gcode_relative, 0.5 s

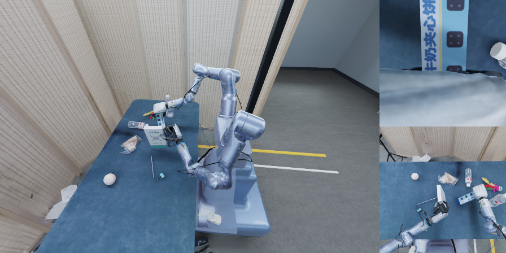R 492 -271 112, 4 -10 -99, 92 39 0, 50, tips -17 96 111, -35 138 128, -33 76 79, -49 76 68, -62 75 55. L 401 1 201, 98 -2 -20, 2 -98 18, 21, tips 4 98 108, 24 119 137, 30 74 94, 41 75 75, 56 74 64. Camera 164 631 852, 7 -73 -68, -100 -9 0

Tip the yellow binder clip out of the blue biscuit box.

T1 G91 G1 X-4.1 Y9.9 Z9.5 A-5.7 B-2.0 C0.0 S36.3
T2 G91 G1 X-22.0 Y7.5 Z-3.4 A-0.1 B-0.5 C-1.4 S14.4
